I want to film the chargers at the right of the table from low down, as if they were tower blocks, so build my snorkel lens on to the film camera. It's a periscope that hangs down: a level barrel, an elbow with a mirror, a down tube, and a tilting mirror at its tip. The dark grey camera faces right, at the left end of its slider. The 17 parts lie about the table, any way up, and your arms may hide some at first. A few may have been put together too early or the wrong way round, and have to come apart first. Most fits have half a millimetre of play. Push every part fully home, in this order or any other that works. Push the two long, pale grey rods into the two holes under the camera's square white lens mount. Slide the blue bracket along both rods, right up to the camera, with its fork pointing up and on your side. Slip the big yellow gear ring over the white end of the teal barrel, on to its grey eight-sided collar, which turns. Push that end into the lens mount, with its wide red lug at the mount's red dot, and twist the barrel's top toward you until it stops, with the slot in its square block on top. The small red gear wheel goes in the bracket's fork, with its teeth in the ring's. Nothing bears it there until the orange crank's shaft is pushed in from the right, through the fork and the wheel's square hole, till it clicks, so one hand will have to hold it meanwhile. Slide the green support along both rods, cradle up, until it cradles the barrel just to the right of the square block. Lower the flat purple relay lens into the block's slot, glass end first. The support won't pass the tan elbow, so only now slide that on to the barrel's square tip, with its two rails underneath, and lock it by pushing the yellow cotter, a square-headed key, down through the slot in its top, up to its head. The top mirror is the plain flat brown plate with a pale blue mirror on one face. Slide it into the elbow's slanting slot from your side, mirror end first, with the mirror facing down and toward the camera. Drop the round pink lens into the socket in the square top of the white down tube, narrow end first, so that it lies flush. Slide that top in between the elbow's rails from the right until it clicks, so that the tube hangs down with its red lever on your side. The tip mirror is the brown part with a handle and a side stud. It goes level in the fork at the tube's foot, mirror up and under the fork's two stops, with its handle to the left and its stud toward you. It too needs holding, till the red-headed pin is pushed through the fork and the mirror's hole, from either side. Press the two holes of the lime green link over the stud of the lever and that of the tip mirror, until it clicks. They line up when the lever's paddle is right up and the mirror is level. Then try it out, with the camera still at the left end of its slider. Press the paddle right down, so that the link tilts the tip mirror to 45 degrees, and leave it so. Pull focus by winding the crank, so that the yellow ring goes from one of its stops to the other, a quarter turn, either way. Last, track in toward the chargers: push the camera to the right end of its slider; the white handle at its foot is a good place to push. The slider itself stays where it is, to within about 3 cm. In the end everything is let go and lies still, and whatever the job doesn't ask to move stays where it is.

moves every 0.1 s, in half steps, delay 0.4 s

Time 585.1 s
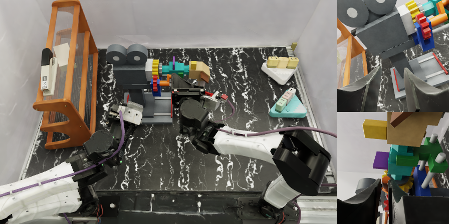C559 R501663384500498600500600502011 L464663359520494598592537484032

R512568535490506485490
R512572533490506485490
R510578531490506483490
R510578531490506483490
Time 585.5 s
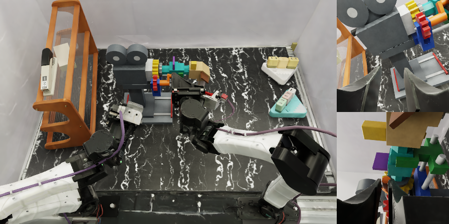C559 R501663385500498600499600502011 L464663359520494598592537484032

R507584529488504481490
R509588529488504481490
R509588529488504481490
R509588529488504481490
